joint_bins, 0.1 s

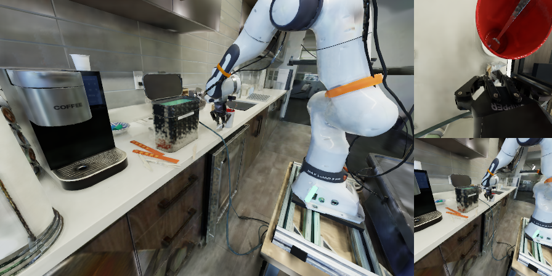R joints 34 22 -52 -127 11 145 -117, 529 -205 29, 0 -20 -98, -100 -4 1, 30. Camera 90 635 354, 49 -77 -40, -83 -55 5

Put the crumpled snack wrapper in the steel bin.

134 121 122 130 120 121 133 1
